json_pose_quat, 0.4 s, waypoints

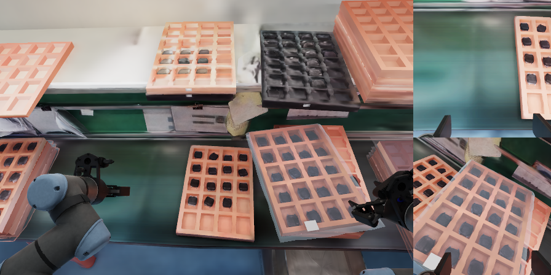R 353 -383 475, 68 18 -71, 52 -80 29, 88. L 380 360 408, 48 -2 -88, -1 -100 2, 88. Camera -4 1 1138, 64 7 -76, 5 -100 -5
{"right": {"position": [0.353, -0.383, 0.475], "rotation": [0.032, 0.870, 0.312, 0.380], "gripper": 0.088}, "left": {"position": [0.380, 0.360, 0.408], "rotation": [0.013, 0.969, 0.001, 0.245], "gripper": 0.088}}

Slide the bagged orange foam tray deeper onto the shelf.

{"right": {"position": [0.347, -0.381, 0.478], "rotation": [0.034, 0.869, 0.315, 0.381], "gripper": 0.087}}
